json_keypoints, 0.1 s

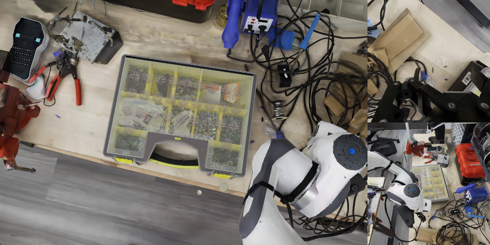R 527 -190 184, 0 0 -100, -57 82 0, 88. Camera 359 89 1247, 20 5 -98, 23 -97 0
{"arm": {"points": [526.6, -189.8, 304.3, 558.0, -233.8, 184.3, 495.8, -145.3, 184.3]}}

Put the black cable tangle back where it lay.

{"done": true}
